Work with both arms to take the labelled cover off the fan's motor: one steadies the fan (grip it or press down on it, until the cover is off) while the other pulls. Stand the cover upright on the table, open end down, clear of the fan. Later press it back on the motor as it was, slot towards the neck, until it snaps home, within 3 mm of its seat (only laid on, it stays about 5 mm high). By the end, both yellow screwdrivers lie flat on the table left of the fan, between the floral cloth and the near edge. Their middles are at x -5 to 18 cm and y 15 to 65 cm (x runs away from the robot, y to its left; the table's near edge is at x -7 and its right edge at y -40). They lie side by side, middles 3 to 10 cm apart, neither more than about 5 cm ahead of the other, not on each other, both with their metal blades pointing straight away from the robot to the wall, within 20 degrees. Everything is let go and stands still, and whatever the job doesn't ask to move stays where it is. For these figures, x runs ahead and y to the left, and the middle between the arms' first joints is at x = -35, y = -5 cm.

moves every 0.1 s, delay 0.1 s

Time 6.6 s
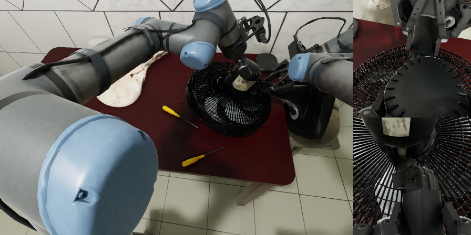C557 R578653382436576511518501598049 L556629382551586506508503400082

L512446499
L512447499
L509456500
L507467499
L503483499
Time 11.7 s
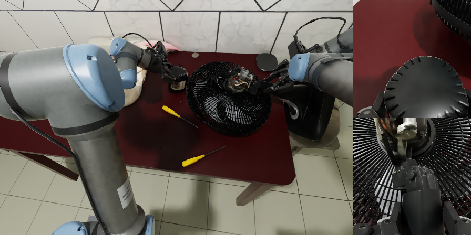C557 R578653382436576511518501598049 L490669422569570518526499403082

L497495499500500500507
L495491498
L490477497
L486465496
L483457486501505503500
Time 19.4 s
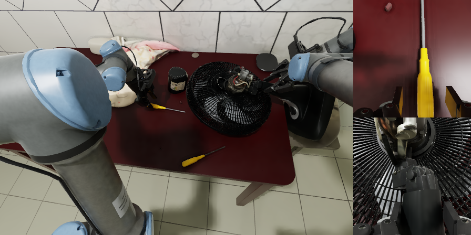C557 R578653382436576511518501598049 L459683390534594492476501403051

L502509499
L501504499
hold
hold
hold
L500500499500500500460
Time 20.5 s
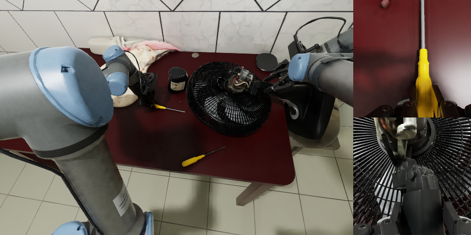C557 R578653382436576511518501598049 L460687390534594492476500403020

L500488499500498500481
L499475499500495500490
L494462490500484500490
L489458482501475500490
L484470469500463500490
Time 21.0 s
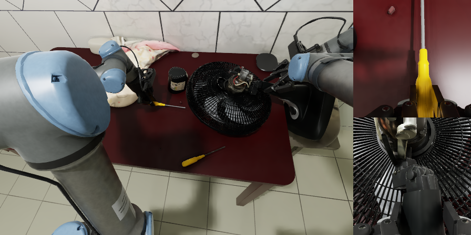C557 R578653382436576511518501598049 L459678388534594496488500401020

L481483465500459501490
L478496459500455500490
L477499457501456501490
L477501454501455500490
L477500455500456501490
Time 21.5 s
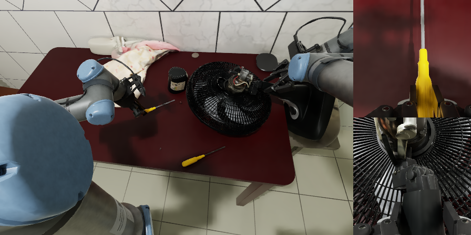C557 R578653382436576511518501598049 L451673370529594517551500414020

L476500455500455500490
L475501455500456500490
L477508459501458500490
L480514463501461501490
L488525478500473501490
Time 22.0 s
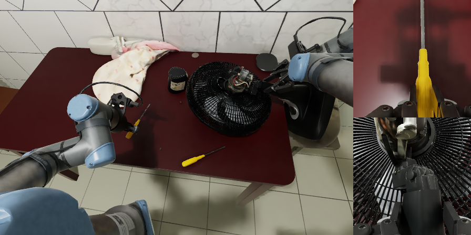C557 R578653382436576511518501598049 L440676350512594532594500466020

L494531490500485500490
L500529500500496500490
L501522499
L500510500
L500505499
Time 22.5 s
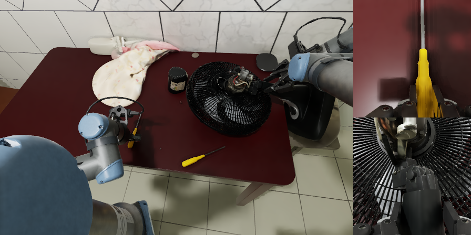C557 R578653382436576511518501598049 L438686346505594534599501485020

hold
hold
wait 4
L500501498499500500531
L500501498499500500531
L500501498499500500531
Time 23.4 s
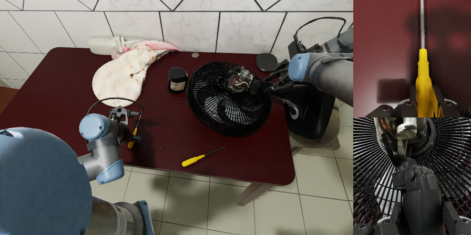C557 R578653382436576511518501598049 L438687346505594534599501485025

L500499501500500500520
L500485501500500500507
L500471501
L513453494501506500500
L528447488501512500500
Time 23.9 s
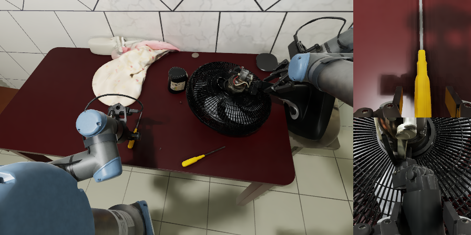C557 R578653382436576511518501598049 L439681346505594533599500484050

L551461478501524500500
L563481474501530500500
L571497469500535500500
L571498468500534500500
L571498468500534500500
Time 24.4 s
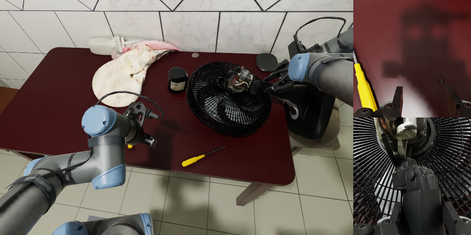C557 R578653382436576511518501598049 L463669335518594529585500447050

L571499468500533500500
L568509471500533500500
L565517472500532500500
L547519481500524500500
L533514487499517500500
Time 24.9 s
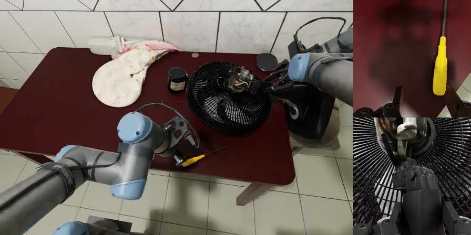C557 R578653382436576511518501598049 L493672322530594517547501412050

L514508495499507500500
L507503497500503500500
hold
hold
hold
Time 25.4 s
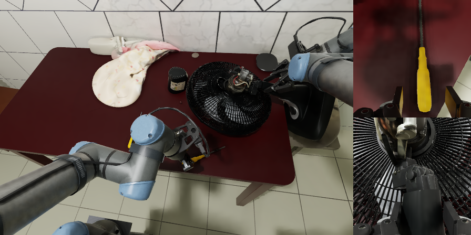C557 R578653382436576511518501598049 L499674319531594514538501408050

L502510500500499500500
L505519500500497500500
L507528501
L507528501
L505524501
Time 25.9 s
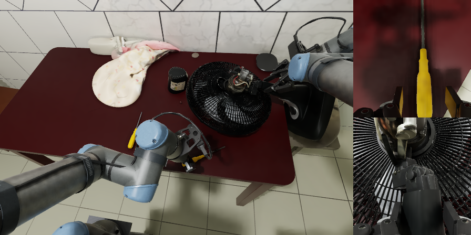C557 R578653382436576511518501598049 L501681320531594515540501409050

L503519500
L501510500
L500505500
hold
hold
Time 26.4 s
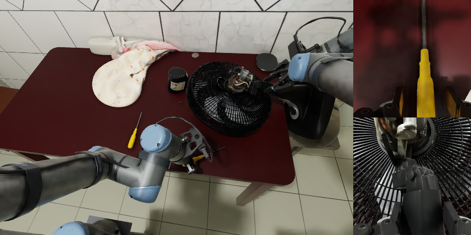C557 R578653382436576511518501598049 L502686320531594515540501409050

L500501500499500500460
L500501500499500500460
L500500500500500500460
L500500500500500500470
L500500500500500500481
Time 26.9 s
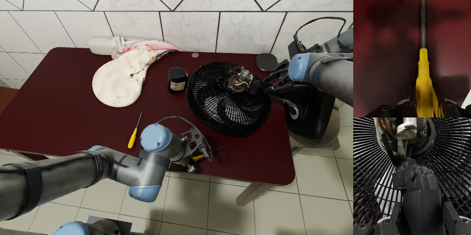C557 R578653382436576511518501598049 L502687320531594514540500409020

L500500499500500500481
L491492495500500500481
L481484491
L469466495500486500490
L466454502501473500490
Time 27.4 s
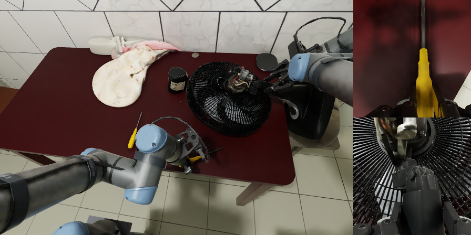C557 R578653382436576511518501598049 L498683318531594514542500409020

L453464521501462500490
L444482534501461500490
L436499545500461500490
L437500544501462500490
L438506543501463500490
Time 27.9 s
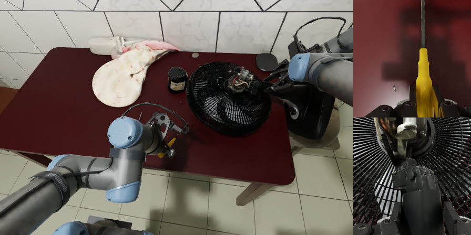C557 R578653382436576511518501598049 L475673330518594529584500445020

L438509542500462500490
L459524528499474500490
L479536515500485500490
L497536502500496500490
L499525500
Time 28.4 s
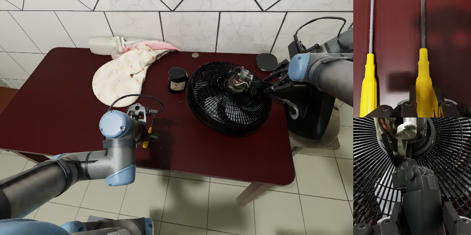C557 R578653382436576511518501598049 L456682343505594534599501484020

L500510499
L500505499
hold
hold
hold
L500499500500500500540
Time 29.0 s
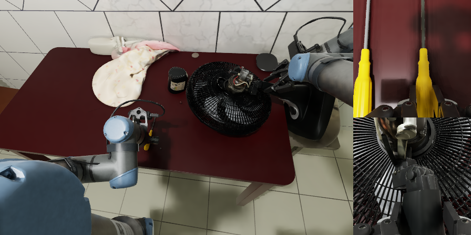C557 R578653382436576511518501598049 L456687343505594534599501485020

L500499500500500500540
L500495500500500500540
L500490501500500500540
L501469504501500500540
L502452507501500500530
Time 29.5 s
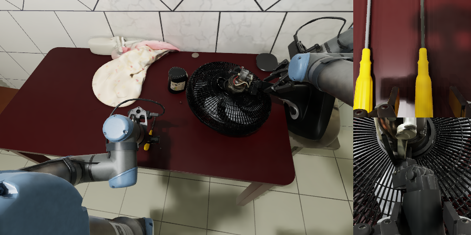C557 R578653382436576511518501598049 L456685343505594533599500485065

L508442527504510497517
L513448543506519494500
L518459561509527492500
L519468565509527492500
L520476569509528492500
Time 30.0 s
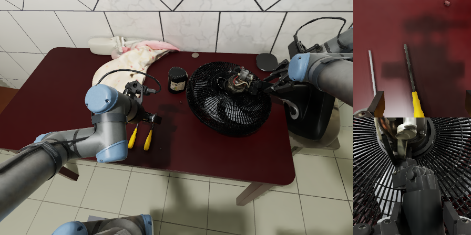C557 R578653382436576511518501598049 L461663360520590538592496462088

L520476569509528492500
L522478570509529492500
L522480569509529492500
L525490570509529491500
L527498569509529491500
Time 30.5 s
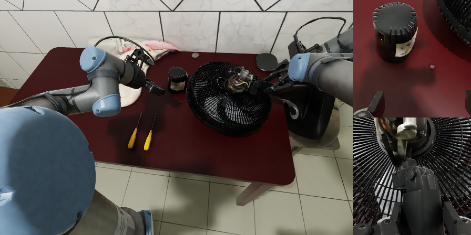C557 R578653382436576511518501598049 L471652392548580535565494425088

L529510566508528492500
L530514562508527492500
L523515545506519494500
L517511531504513496500
L508506512502506498500
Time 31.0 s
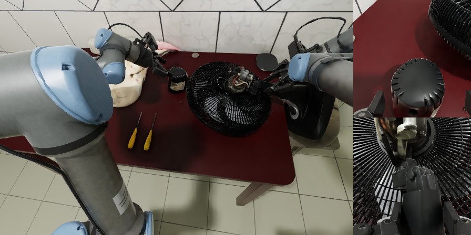C557 R578653382436576511518501598049 L482656418568570522531499405088

L504503506501503499500
hold
hold
L500502499
L500502499
hold
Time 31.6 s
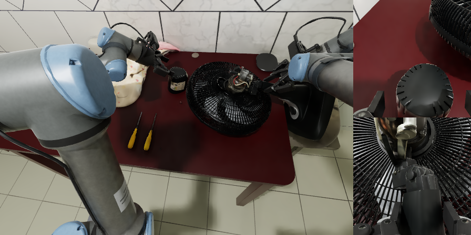C557 R578653382436576511518501598049 L484657421570569520528500404088

hold
hold
L505511501
L509522501
L513529502
L513526502500501500500
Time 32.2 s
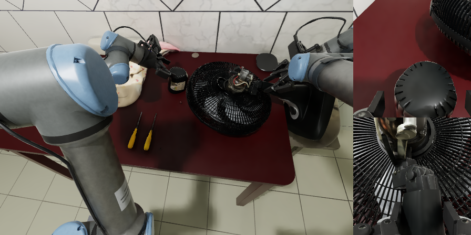C557 R578653382436576511518501598049 L486662421570569520528500404088

L512522502
L511519502
L507511502
L504505501
hold
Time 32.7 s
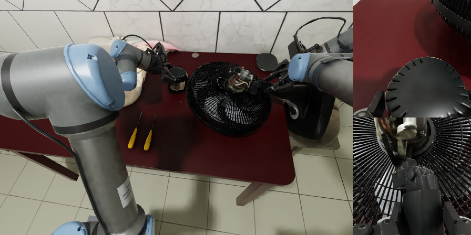C557 R578653382436576511518501598049 L490670422570569519527500404088

hold
hold
L500499500500500500460
L499499499500500500460
L499499499500500500460
L499499499500500500460
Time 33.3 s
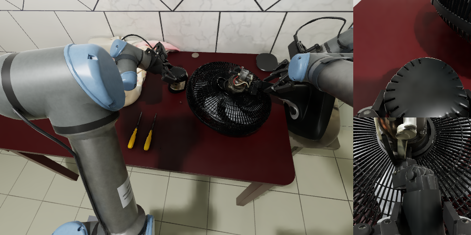C557 R578653382436576511518501598049 L490670422570569519527500404082

L499498499500500500460
L499498499500500500460
L499487499
L499475499
L501450499500501502490
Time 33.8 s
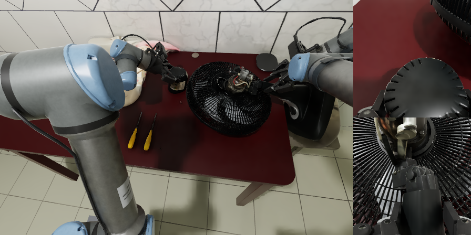C557 R578653382436576511518501598049 L490669421570569519527499404082

L503433499501502503490
L506419497501503505490
L506418496501503504490
L511417493501504505490
L515419491501504505490
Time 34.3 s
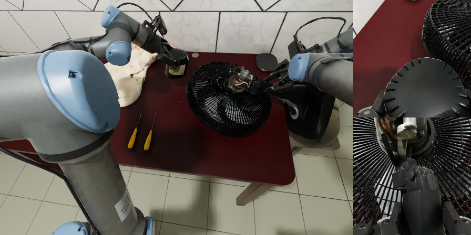C557 R578653382436576511518501598049 L492640420567573516524500403082

L528425484501504505490
L536430480501503505490
L550443472501503505490
L555452469501503505490
L563465464501504505490
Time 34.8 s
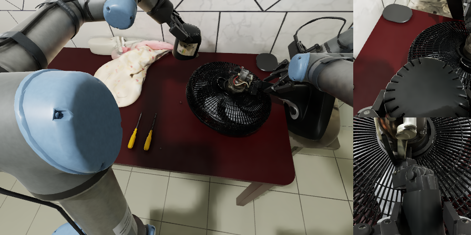C557 R578653382436576511518501598049 L507610412562578513518502402082

L565471463501503505490
L567477461501503505490
L567478461501503504490
L563486464501503504490
L559497466500503504490
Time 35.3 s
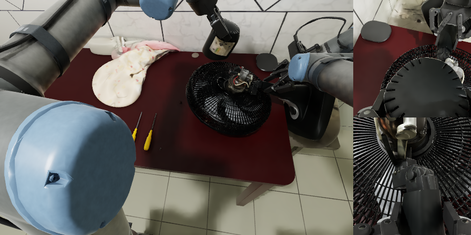C557 R578653382436576511518501598049 L537600396556582510513504401082

L553513471500502504490
L550519473500503503490
L538519479
L529516484500501502490
L513508492
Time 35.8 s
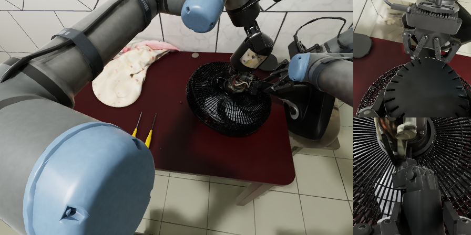C557 R578653382436576511518501598049 L559605383552585508509504400082

L506504497
hold
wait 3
L497510500499501500490
L495521500
L492536500
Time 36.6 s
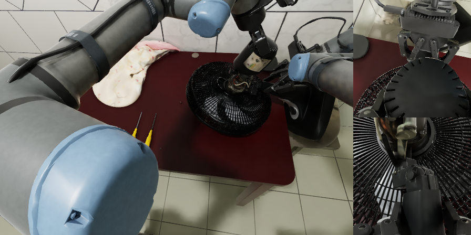C557 R578653382436576511518501598049 L561608382551585508508504400082

L491541500
L489545500
L488544500
L490537501
L492529501
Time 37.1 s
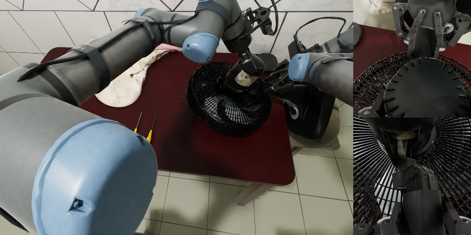C557 R578653382436576511518501598049 L557626382551585507508504400082

L496519500
L496514500
L498510500
L497510501
L498507501
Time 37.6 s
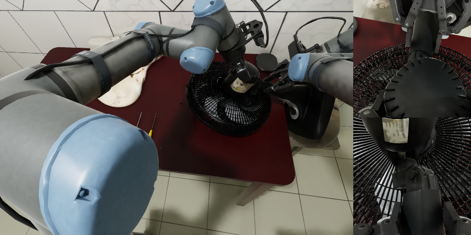C557 R578653382436576511518501598049 L555634382552585507508504400082

L497505501
L498502501
L498502501
L498502501
L498502501
L498502501
L498502501
R500500500500500500539 L499500501501500500514
R500500499500500500539 L499499501501500500507
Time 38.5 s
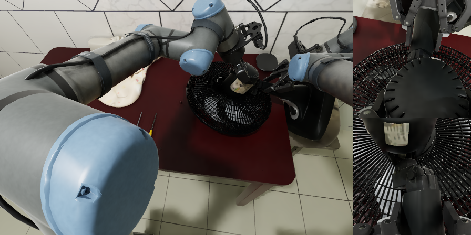C557 R578653382436576511518500598049 L555635382552585507508504400082

R500500499500500500539 L498495501500500500507
R500500499500500500530 L497492500
R506492499500500500517 L495481499
R512485498 L494472499
R521474497 L493458498
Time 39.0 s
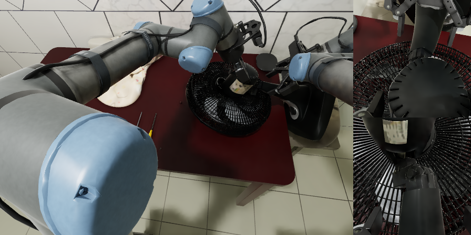C557 R579652382436576511518501598088 L554632382551586507508503400088

R525469496 L493452498
R522472496 L495458498
R516480497 L496468499
R507491499 L498483499
R504496500 L499489499
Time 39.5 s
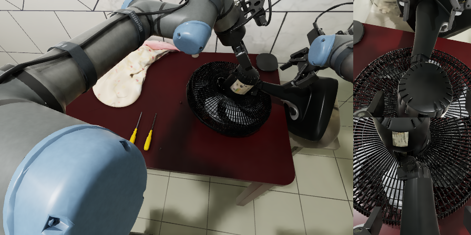C557 R588641380436576511518501598088 L551617382551585507508503400088

L500495499
L500495499
L500496499
L500498500
hold
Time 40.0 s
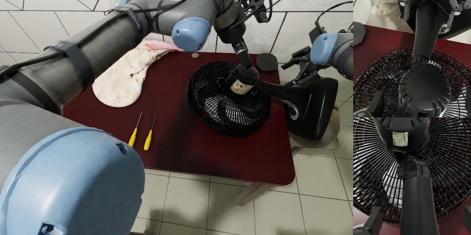C557 R588641380436576511518501598088 L551615382552585507508504400088

hold
hold
hold
hold
hold
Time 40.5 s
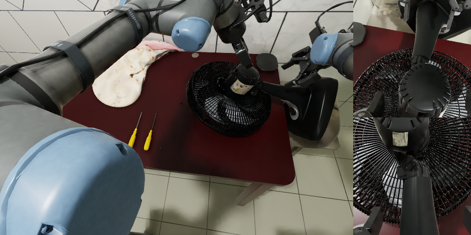C557 R588641380436576511518501598088 L551615382552585507508504400088

hold
hold
hold
hold
hold
